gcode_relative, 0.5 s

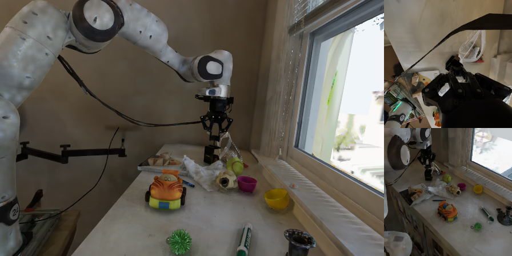R 640 277 107, 0 -1 -100, 90 -43 0, 31. Camera 329 -562 266, 24 96 -14, 97 -23 8

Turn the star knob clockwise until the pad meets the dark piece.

G91 G1 X-0.9 Y-0.1 Z8.5 A-0.1 B-0.1 C0.1 S64.9
